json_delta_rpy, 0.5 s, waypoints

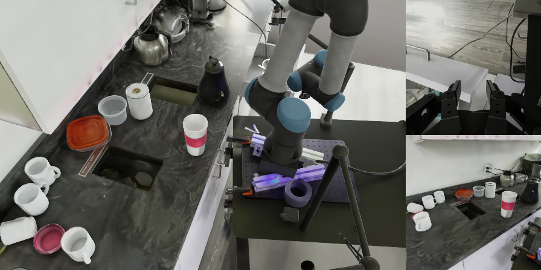R -34 -386 -19, 12 -33 -94, -15 93 -35, 39. Camera 62 809 1018, 20 -60 -78, -95 -32 0

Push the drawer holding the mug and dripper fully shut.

{"arm": {"position": {"x": 3.8, "y": 0.8, "z": -25.4}, "grip": 0.46}}
